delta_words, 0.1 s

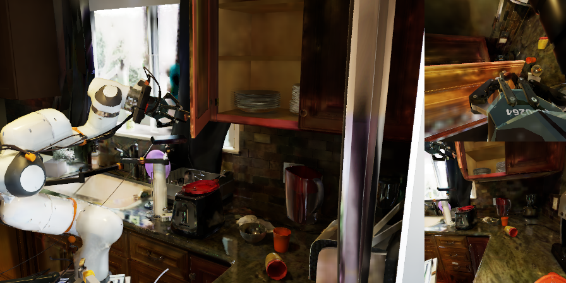R -102 226 1438, 94 32 11, -31 95 -4, 30. Camera 810, 0 22 98, 100 0 0

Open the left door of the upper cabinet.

R left 36 up 1 away 12 tipaway 0 close 30
